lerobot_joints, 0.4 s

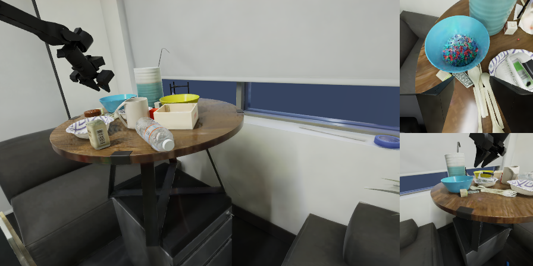R joints 23 122 105 -37 2 11, 509 214 123, 55 19 -81, 23 -97 -7, 53. Camera 76 -619 230, 74 56 -36, 59 -81 -5
{"j1.pos": 23.5, "j2.pos": 122.2, "j3.pos": 104.9, "j4.pos": -37.0, "j5.pos": 2.3, "j6.pos": 10.5, "grip.pos": 62}

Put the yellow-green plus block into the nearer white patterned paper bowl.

{"j1.pos": 37.7, "j2.pos": 129.8, "j3.pos": 112.0, "j4.pos": -42.3, "j5.pos": 18.9, "j6.pos": 42.2, "grip.pos": 69}
